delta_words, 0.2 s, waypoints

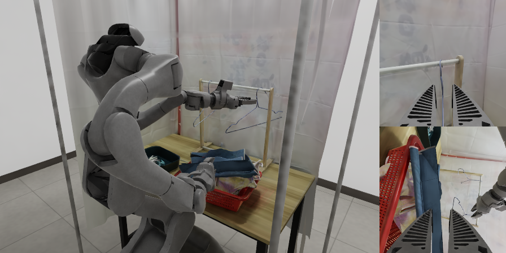R 93 520 968, 29 16 95, -11 -97 20, 39. L 309 337 1306, 87 13 47, 47 2 -88, 38. Camera 734, 0 34 94, 100 0 0

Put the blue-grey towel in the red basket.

R left 3 up 14 near 7 tipaway 0 open 1 L left 16 up 7 near 11 tipaway 0 open 2
